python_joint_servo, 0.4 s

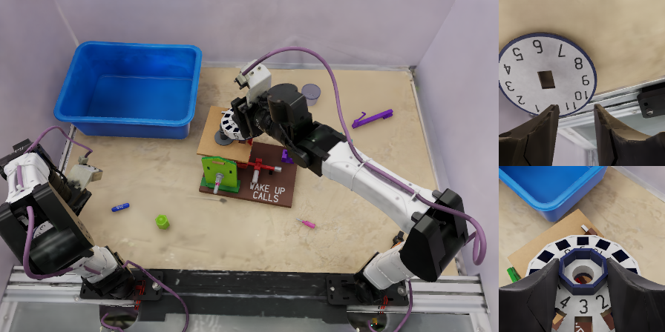R joints 44 86 74 -7 4 -2, 353 13 281, 73 59 -34, 65 -76 6, 45. L joints 38 83 53 -63 -3 62, 135 461 76, -8 0 -100, -40 -91 3, 35. Camera -158 -1 963, 47 0 -88, 2 -100 2
right.servo_j([0.767, 1.504, 1.291, -0.119, 0.076, -0.042])
right.gripper.move(0.045)
left.servo_j([0.666, 1.453, 0.923, -1.092, -0.046, 1.075])
left.gripper.move(0.035)

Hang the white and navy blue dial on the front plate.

right.servo_j([0.775, 1.524, 1.293, -0.074, 0.058, -0.029])
right.gripper.move(0.030)
left.servo_j([0.666, 1.453, 0.924, -1.092, -0.046, 1.075])
left.gripper.move(0.037)
